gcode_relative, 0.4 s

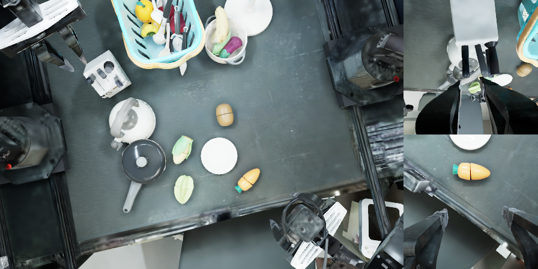R -295 -135 129, 41 32 -85, 62 -78 1, 69. L 110 227 211, -36 -12 -92, 31 -95 0, 23. Camera -118 20 727, 5 -2 -100, -22 -97 0

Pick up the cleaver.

T2 G91 G1 X-10.5 Y-3.4 Z-26.8 A0.0 B0.0 C0.0 S22.3
